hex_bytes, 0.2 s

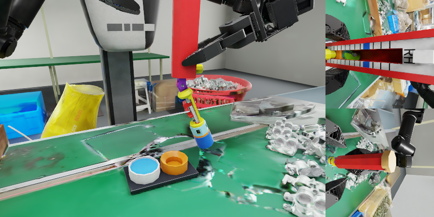R -54 -53 469, 90 42 9, 10 0 -100, 62. L 49 58 480, -89 45 -8, -9 1 100, 47. Camera 366, -1 34 94, 100 2 0

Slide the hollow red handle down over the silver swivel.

80080080080080080051D800800800800800800A95
